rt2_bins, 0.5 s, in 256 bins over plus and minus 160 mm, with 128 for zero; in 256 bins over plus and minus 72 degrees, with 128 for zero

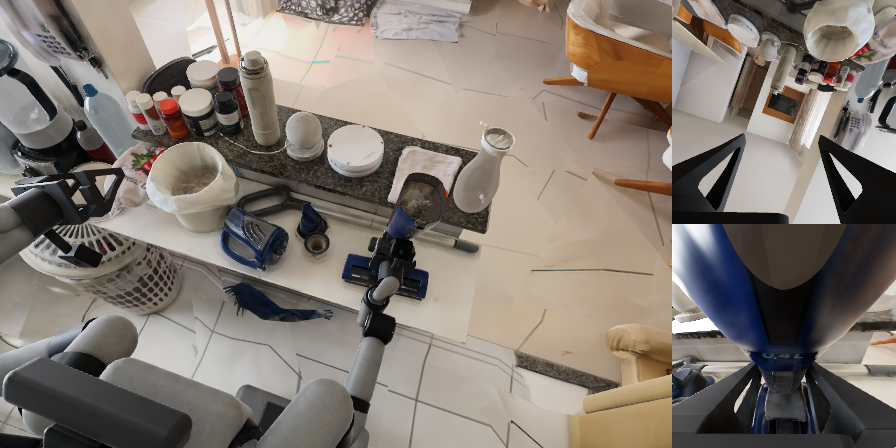R 553 -203 136, 99 15 -5, 15 -98 -13, 48. L 275 259 511, 93 0 -37, -14 93 -34, 89. Camera 29 -226 999, 50 17 -85, 33 -94 0

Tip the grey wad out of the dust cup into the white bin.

0 129 146 207 103 124 129 246 128 128 128 128 128 128 0
